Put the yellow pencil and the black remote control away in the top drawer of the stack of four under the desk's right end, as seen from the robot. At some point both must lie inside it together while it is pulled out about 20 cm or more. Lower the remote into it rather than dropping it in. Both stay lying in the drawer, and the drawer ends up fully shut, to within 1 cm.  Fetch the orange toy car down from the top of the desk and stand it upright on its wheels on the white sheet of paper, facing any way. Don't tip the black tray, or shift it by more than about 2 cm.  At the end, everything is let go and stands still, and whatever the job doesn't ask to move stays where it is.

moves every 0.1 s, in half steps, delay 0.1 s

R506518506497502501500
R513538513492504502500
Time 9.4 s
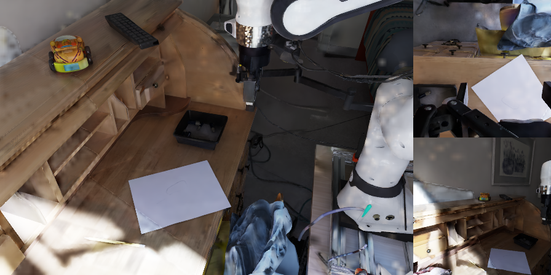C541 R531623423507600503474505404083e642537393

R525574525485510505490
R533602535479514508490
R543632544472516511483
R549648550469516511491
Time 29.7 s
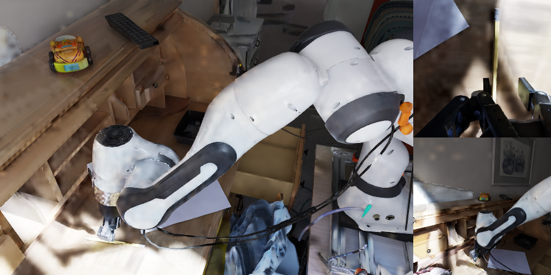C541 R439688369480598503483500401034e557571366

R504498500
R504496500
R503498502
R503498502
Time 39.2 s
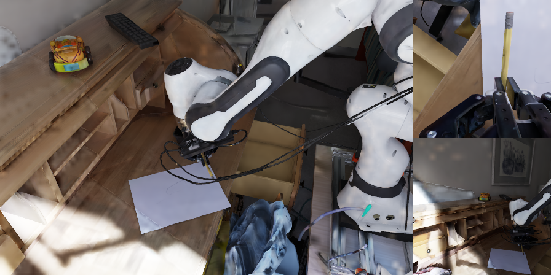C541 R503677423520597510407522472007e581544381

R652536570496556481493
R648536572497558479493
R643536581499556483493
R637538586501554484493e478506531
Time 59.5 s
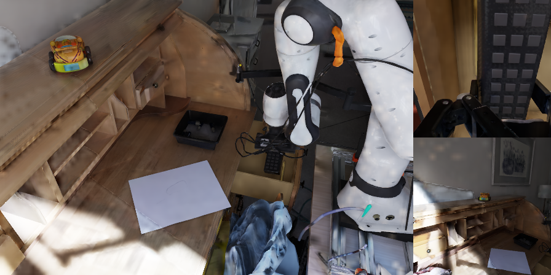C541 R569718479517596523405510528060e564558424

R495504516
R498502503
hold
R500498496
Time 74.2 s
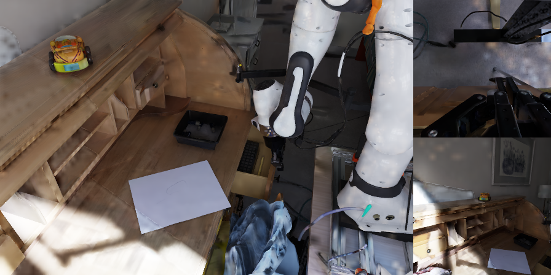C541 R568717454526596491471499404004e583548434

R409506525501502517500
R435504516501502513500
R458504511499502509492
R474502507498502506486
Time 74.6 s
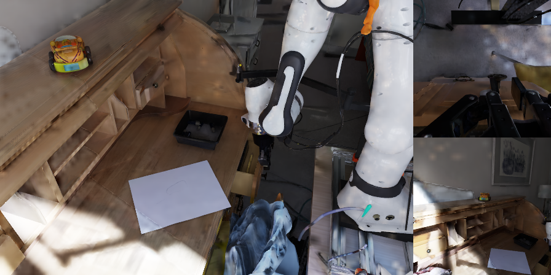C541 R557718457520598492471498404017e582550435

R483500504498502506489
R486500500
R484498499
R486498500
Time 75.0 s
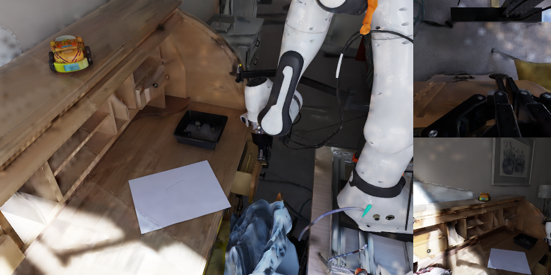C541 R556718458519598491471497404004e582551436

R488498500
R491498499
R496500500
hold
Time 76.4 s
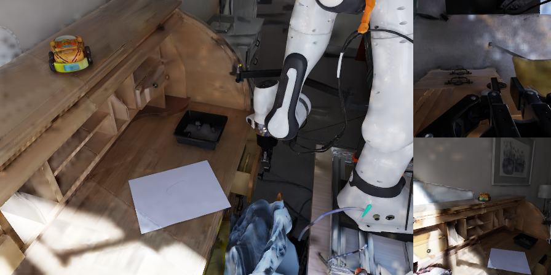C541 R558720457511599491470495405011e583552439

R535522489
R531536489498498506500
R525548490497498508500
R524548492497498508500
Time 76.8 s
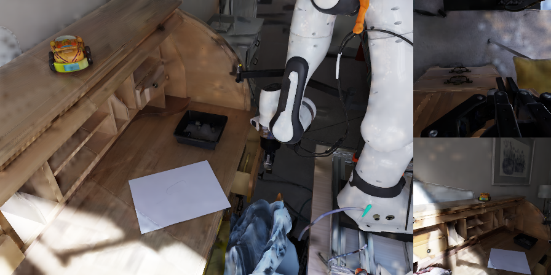C541 R560724456507599491469494405004e582554442

R521546492497498508496
R511536497497498508514
R502528501499498509500
R491518504501498510500
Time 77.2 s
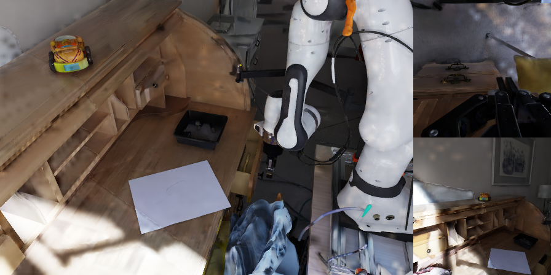C541 R561730456502600491469492405007e581560449

R483512504501498510492
R466508505504498517486
R451504510505500522489
R435504516506500528500
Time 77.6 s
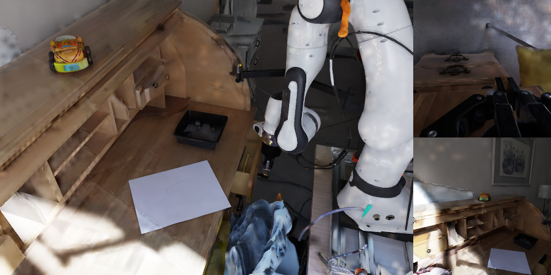C541 R557731457495600493470492405005e581564452

R424502523507500530500
R424502523507500530500
R428502521506502528500
R443500516505502522496
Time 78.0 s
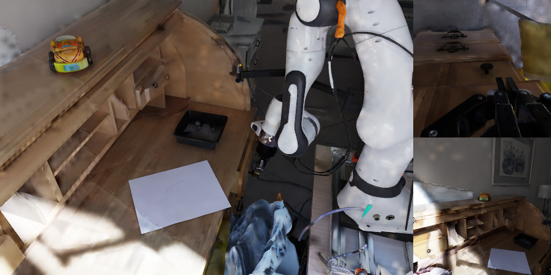C541 R548732460481598497470492405004e581568456

R458500511502500515514
R467500508501500510500
R472498506501500510500
R480498502500500507492
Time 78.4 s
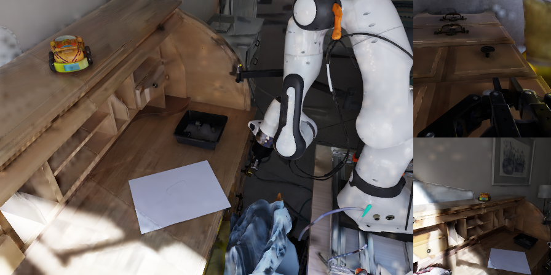C541 R542732463474596500470492405015e581572459

R486498496500500504486
R490498496498500503489
R492496497e508500505
R493496496
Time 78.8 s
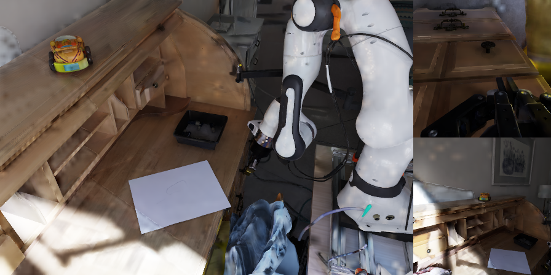C541 R540732463472596501470492405004e581573459

R495496497
R495498497
R498498496
R498498496
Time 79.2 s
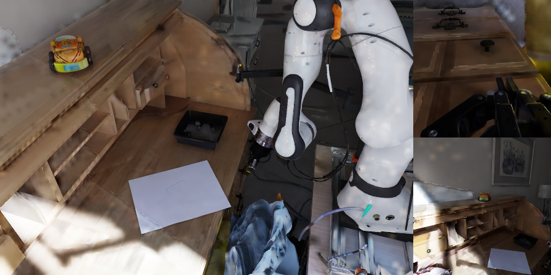C541 R540732463471596500470491405004e581573460

hold
hold
hold
hold
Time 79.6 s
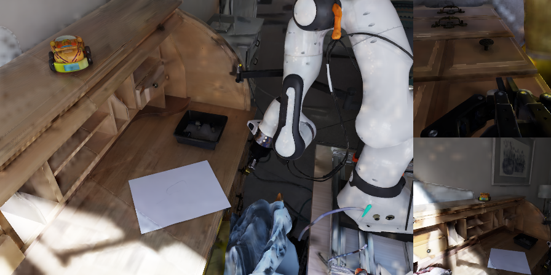C541 R539732463471596500471491405004e582573460

R521490492496500491496
R539482487495500485514
R557464481493498477500
R569446480492500471500
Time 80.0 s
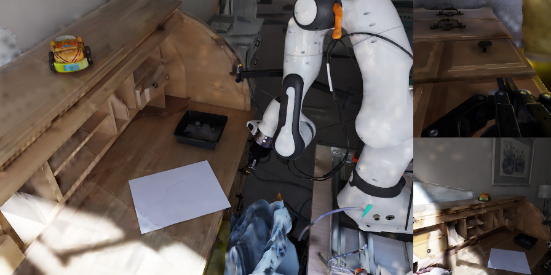C541 R540732462473596499471490405007e582571459

R569424477493500470492
R563408476495502471486
R554386475498502470489
R550370473498502470500
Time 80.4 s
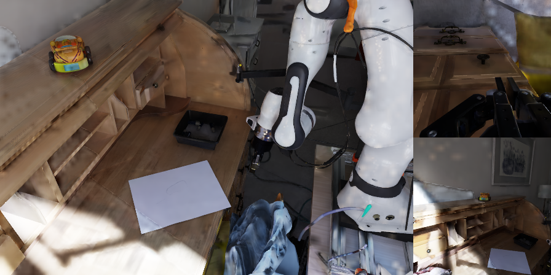C541 R545725460484599495472490404005e586561452

R546340468499502468500
R549318467500504469500
R547304463501504477513e566376199
R547296456502502482513e552406150
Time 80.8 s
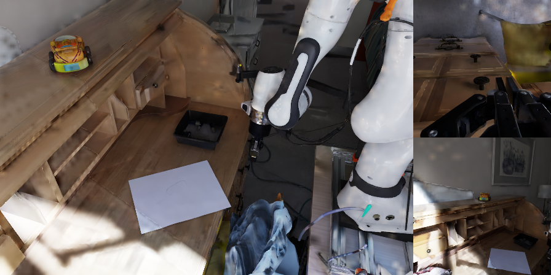C541 R544705457494599491471490405005e597545434

R533292443500502496526e561444129
R513282438502502508516e586480134
R493274436506502520530e614516161
R481274448511502528522
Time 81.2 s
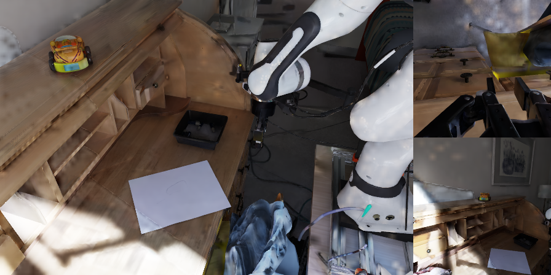C541 R545681450498599485469485406030e604535399

R476280452512504534528
R472296442508504536519
R461312438507508538530
R448320436507514538525
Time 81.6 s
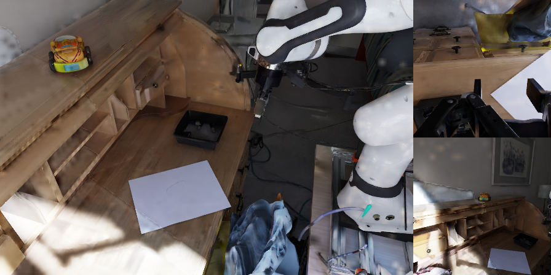C541 R540649445485599491469487406058e619541365

R432328436512520538520
R420330436513526539511e585578417
R410336436518532539500e570576426
R403342437520536539500
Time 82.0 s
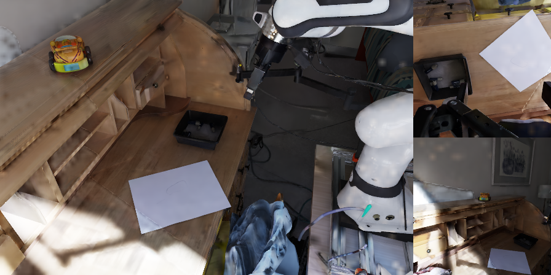C541 R529624439469595503462490408083e631552350

R392350442528542539500
R383356450532546539500
R378362454537550540500
R377362463537552540500
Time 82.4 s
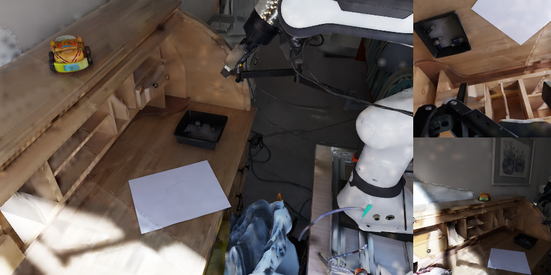C541 R513601431456586525446497416083e634562340

R373366469535552538500e409570434
R368368473533552537500e386564445
R357380479527548529500
R346390481518544523500
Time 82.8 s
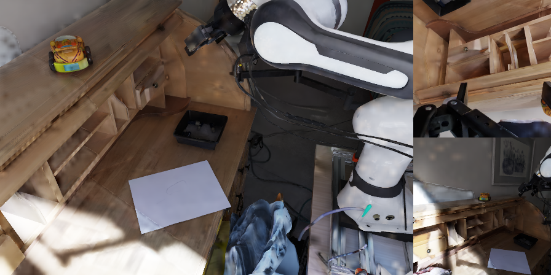C541 R494582425452571552427501432083e622572331

R333410487508536514500
R325428489496530507500
R317448491484522499500
R310458487474514496500
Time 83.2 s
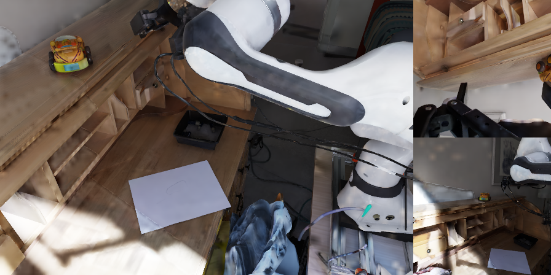C541 R470573423460563567415502447083e598575332

R315464485468508494500
R325464485467504496500
R353466483469502500500
R378468480476500501500
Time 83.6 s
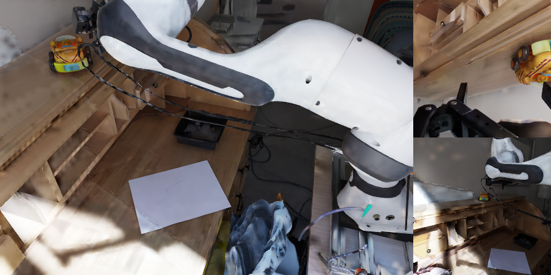C541 R444574424468571563412502453083e573572347

R397478475482498503500
R409488471486498503500
R422496470489498503500
R432500473491498504500
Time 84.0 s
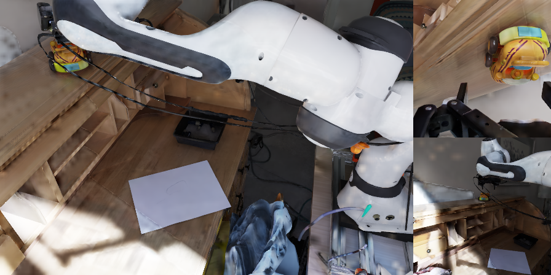C541 R428575425469575559411500454083e559571363

R455492474492498505500
R474486474493498503500
R488484471493496503500
R493486470493496503500
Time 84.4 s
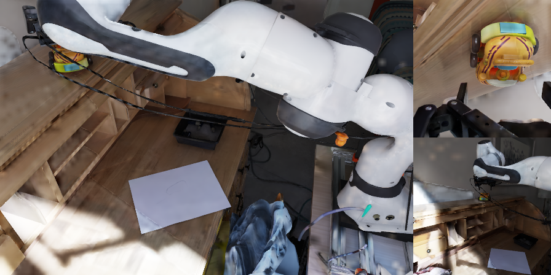C541 R422577426470575558411499455083e553573371

R496488472493496503500
R498490473493498503500
R498490480495498504500
R502490489
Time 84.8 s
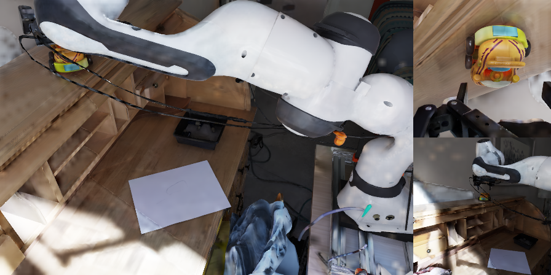C541 R421576423468576557412498453083e552573372

R504492498
R506496499
R506498499
R504502498
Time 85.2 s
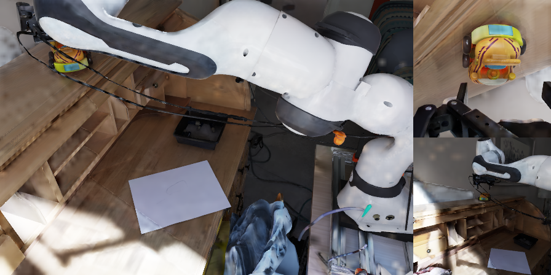C541 R421575422467576556412496453083e552573372

R504502498
R504504500
R504504500
hold
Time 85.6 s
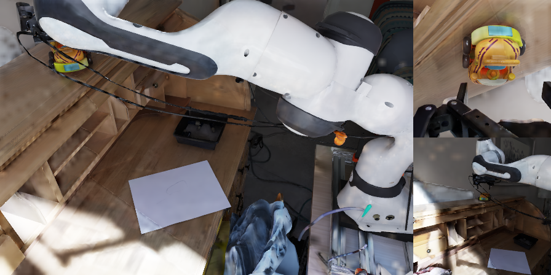C541 R421575422467576556412496453083e553573372

hold
hold
R497498501
R496496502
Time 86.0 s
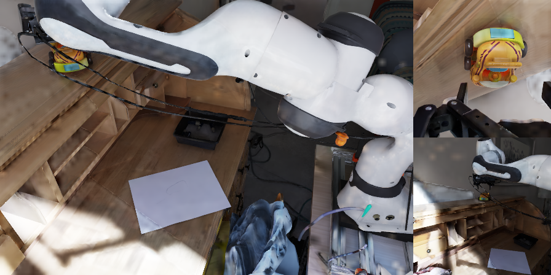C541 R421575422468576556411496454083e553573371

R496496502
R496496502
R496496502
R496498502
R496498502
R496498502
R497498501
R494504506
R494508510
R494510510
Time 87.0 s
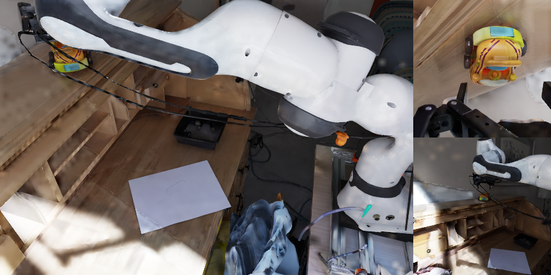C541 R421575422467576556412496453083e553573371

R493514512
R491518511501498498500
R491520511
R491522511
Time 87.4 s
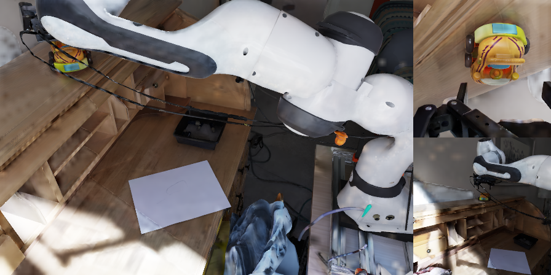C541 R421576424467576556412497453083e553573372

R490522512
R491522511
R489524510
R490526508
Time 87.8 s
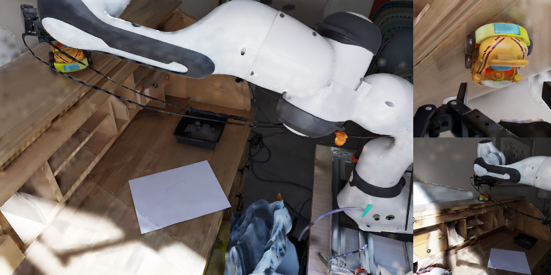C541 R420577425467576556412497452083e553573372

R490526508
R490528508
R489528507
R490526505
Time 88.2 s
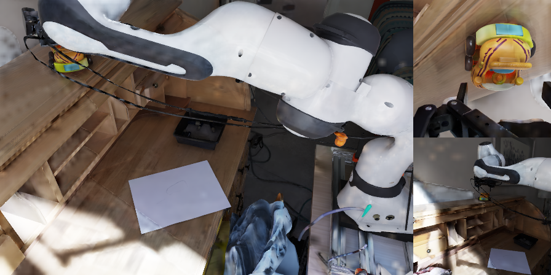C541 R420579427467576556412497452083e552574372

R491528504
R490528505
R492528505
R492528505
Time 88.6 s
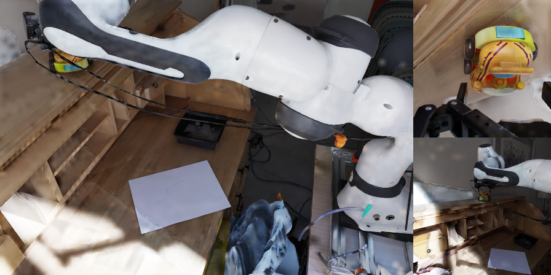C541 R419581427467576556412497452083e552574371

R492528505
R493526503
R493528503
R492528502
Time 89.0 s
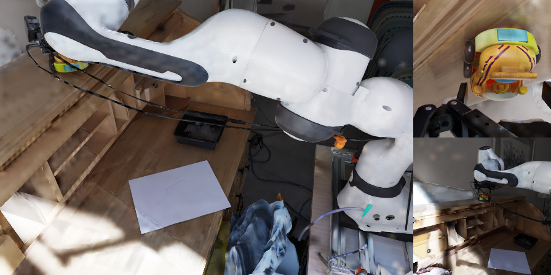C541 R418584429467576556412497452083e552575371

R493528500
R493528503
R493528503
R493526503
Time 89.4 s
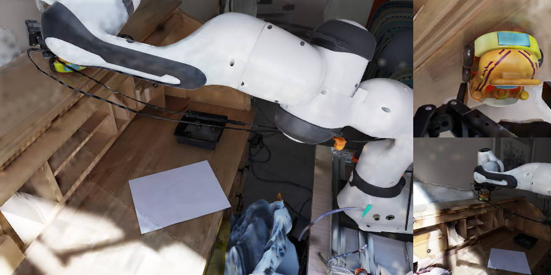C541 R418586429467576556412497452083e551576371

R496522500500500500460
R497518498500500500460
R497514498500500500460
R498512496500500500460
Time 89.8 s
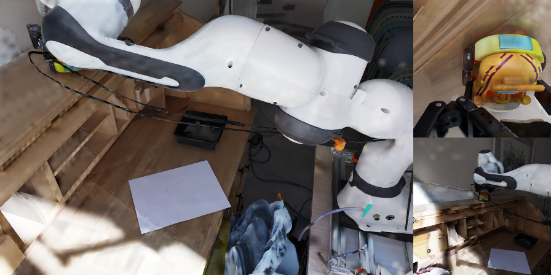C541 R417587430467576556412497452068e551576370

R498512496500500500460
R498512496500500500460
R498512496500500500460
R498512496
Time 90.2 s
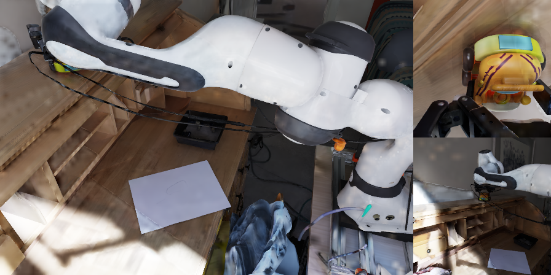C541 R417587430467576556412497452067e551576370

R500500500
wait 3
R507480493
R514462485
R528438475
R541416469
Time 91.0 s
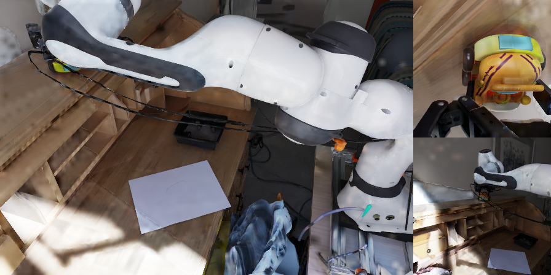C541 R417586429466576555412497452067e552576370

R558414464
R572420465
R592440470
R609464477498504496490
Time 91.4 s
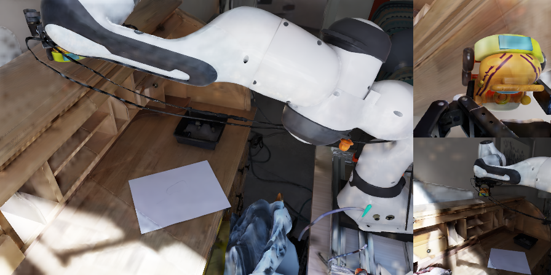C541 R422577423465575556413496452067e556573365

R641484478499506494490
R661498476499508494490
R680510476500506496490
R690520476502506497490
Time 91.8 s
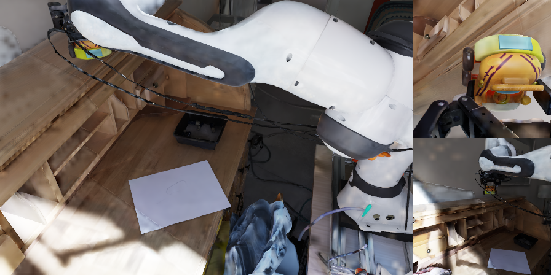C541 R440573418468577555411496454067e569570352

R684544481504508498490
R675566489507508500490
R648596498512510500490
R626620506514510500490
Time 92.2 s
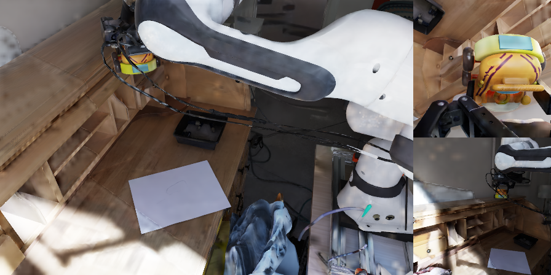C541 R464581411469580552411495455067e591569337

R593642514516512501490e587574434
R567654518515512502490e566576444
R545664519512512503490
R532668517511512505490
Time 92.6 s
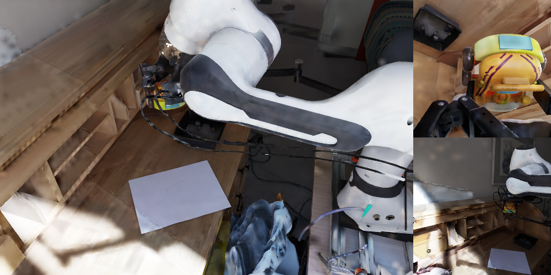C541 R478603409472579554409497458067e605577328

R524668515510512504490
R519666512510510504490
R511664509510508504490
R504664509508508505490
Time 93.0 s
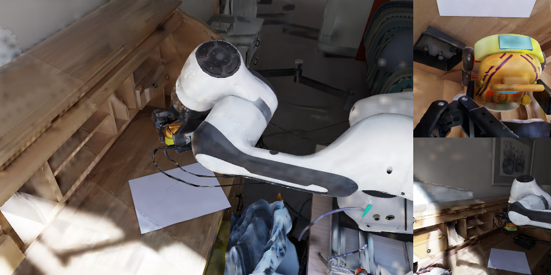C541 R482631411474579556408498461067e607585324

R493662507507508504490
R484660511507506504490e455548493
R475642513506506502490e446542496
R473624513505506503490
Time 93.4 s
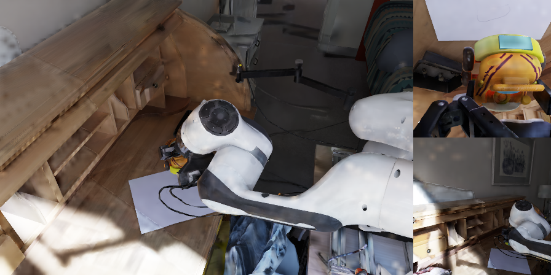C541 R483657411475577558407497463067e605592322

R471602508
R467588500
R467582496
R467582493
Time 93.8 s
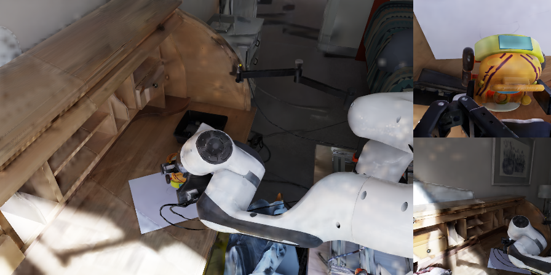C541 R482673414475577560406497465067e599597322

R469578492
R471572494
R474550493
R475530491
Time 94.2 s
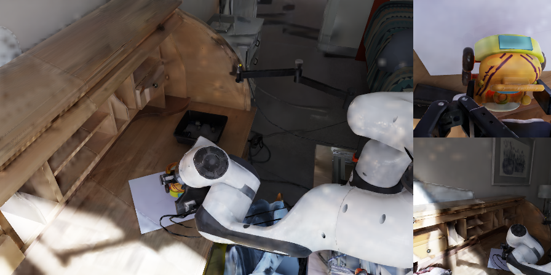C541 R480684414476576560406498465067e595601322

R476516490
R480510487
R480510487
R481510488
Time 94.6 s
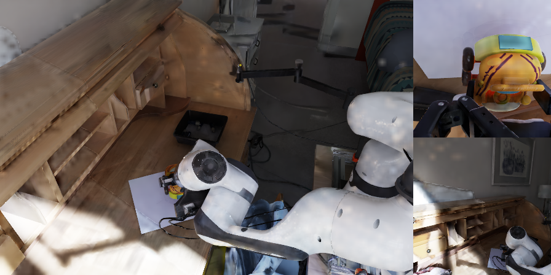C541 R479685414475576560406497465067e594603322

R485510490
R490508496
R496504500
hold
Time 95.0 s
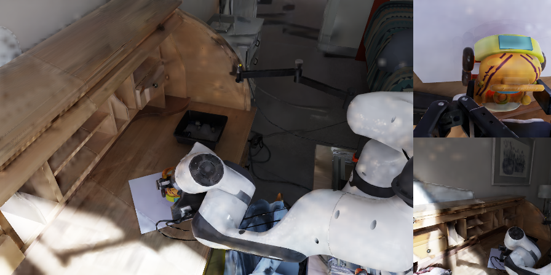C541 R477687413475576559406496465067e593603323

hold
hold
hold
hold
